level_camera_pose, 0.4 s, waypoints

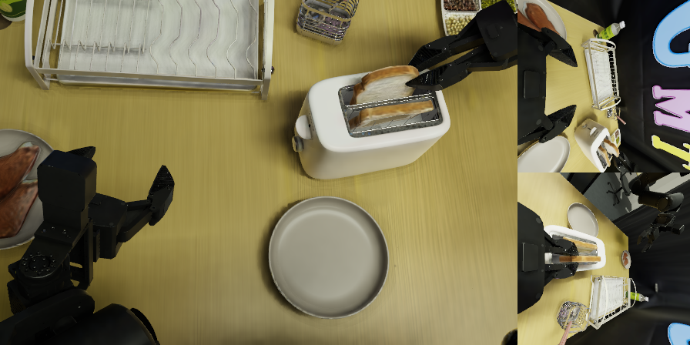R 294 730 368, -78 58 -22, -20 9 98, 11. L -126 692 218, 20 58 79, 97 0 -25, 92. Camera 927, 7 96 27, 100 -7 0
R573682342422558478480509598011 L468673304520558579597500475092

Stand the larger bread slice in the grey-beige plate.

R572660341418555483485509598010
